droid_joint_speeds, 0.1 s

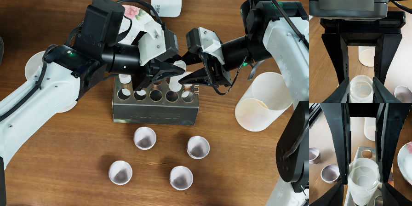R joints 2 112 94 -78 -59 -96, 346 -83 207, -11 85 -52, 99 12 -1, 40. L joints -28 97 71 -11 50 30, 344 -66 236, 11 -91 -39, -99 -13 1, 23. Camera 4 3 856, 38 -4 -92, 1 -100 4

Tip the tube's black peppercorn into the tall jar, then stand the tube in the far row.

[0.00, -0.01, -0.03, 0.02, 0.00, 0.02, 0.64, 0.00, 0.00, 0.00, 0.00, 0.00, 0.00, 0.82]
